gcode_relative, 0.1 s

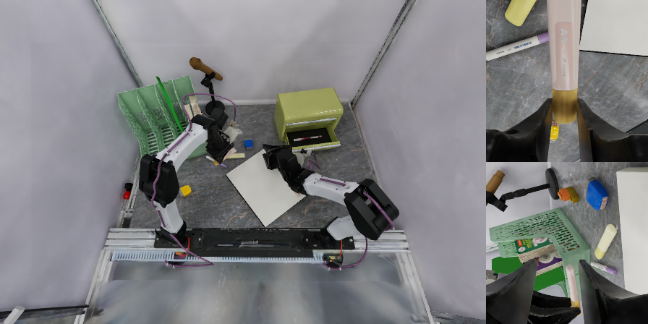R 348 -61 143, 88 23 -41, -41 -3 -91, 44. L 317 145 122, 12 -20 -97, -74 -67 5, 23. Camera -165 7 948, 49 3 -87, 1 -100 -3

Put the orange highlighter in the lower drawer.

T1 G91 G1 X-9.7 Y16.9 Z-3.3 A0.1 B-2.6 C0.7 S50.2
T2 G91 G1 X0.3 Y-2.9 Z1.1 A-0.5 B-0.2 C-3.1 S0.0
